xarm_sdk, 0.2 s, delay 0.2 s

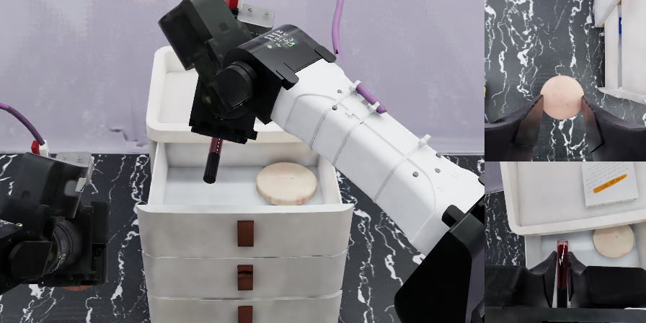R 428 28 288, 83 3 -56, -9 -98 -19, 15. L 329 214 132, 76 0 -65, 1 -100 0, 53. Camera -241 5 737, 80 -1 -60, 0 -100 1
right.set_servo_cartesian([427.7, 27.5, 288.1, -161.2, -53.9, -20.4])
right.set_gripper_position(138)
left.set_servo_cartesian([329.2, 214.4, 132.5, 179.9, -49.1, 0.4])
left.set_gripper_position(490)

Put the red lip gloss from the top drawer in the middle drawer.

right.set_servo_cartesian([427.6, 28.2, 277.1, -163.7, -52.7, -18.4])
right.set_gripper_position(75)
left.set_servo_cartesian([329.1, 214.3, 132.4, 179.8, -49.1, 0.4])
left.set_gripper_position(441)
